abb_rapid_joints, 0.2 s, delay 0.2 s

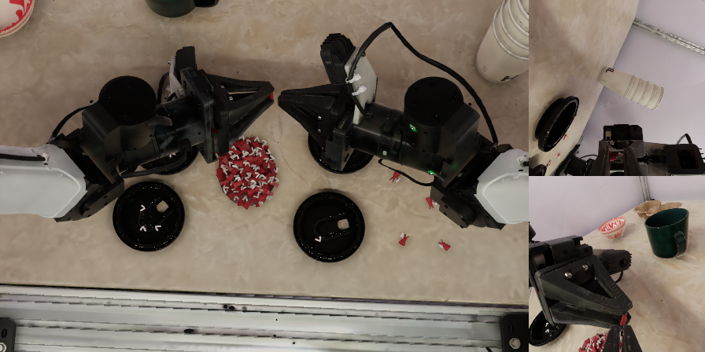R joints 45 104 35 55 -20 17, 279 -38 110, 40 88 -23, 81 -47 -37, 5. L joints -49 113 43 58 16 -109, 291 -5 102, 41 -89 -20, 42 -1 91, 13. Camera 1 6 860, 24 -2 -97, -1 -100 1
T_ROB_R: MoveAbsJ [45.1,104.0,34.8,55.1,-19.6,17.0], vmax, fine, tool0;
T_ROB_R: g_MoveTo 5.0;
T_ROB_L: MoveAbsJ [-48.9,113.3,43.3,57.9,15.7,-108.6], vmax, fine, tool0;
T_ROB_L: g_MoveTo 13.1;

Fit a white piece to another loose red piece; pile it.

T_ROB_R: MoveAbsJ [45.5,104.3,35.5,55.1,-19.1,17.1], vmax, fine, tool0;
T_ROB_R: g_MoveTo 1.9;
T_ROB_L: MoveAbsJ [-48.9,113.3,43.3,57.9,15.6,-108.6], vmax, fine, tool0;
T_ROB_L: g_MoveTo 9.0;
